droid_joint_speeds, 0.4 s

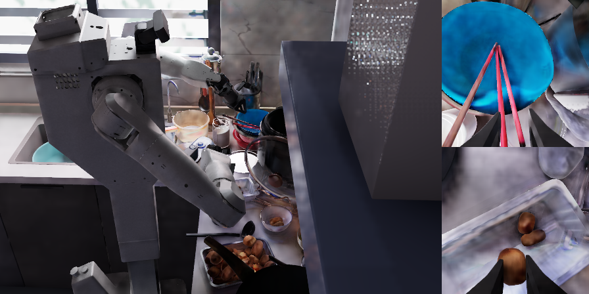R joints -52 -28 100 108 -72 -46 -38, 387 119 91, 33 34 -88, 89 -42 18, 20. L joints -11 72 -10 -117 113 19 -53, 500 442 236, 56 13 -82, 41 -90 13, 25. Camera 150 -1466 1356, 11 82 -56, 99 -13 0

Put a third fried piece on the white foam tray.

[0.00, 0.04, 0.03, -0.06, 0.04, 0.02, 0.04, 0.79, 0.00, 0.00, 0.00, 0.00, 0.00, 0.00, 0.00, 0.71]
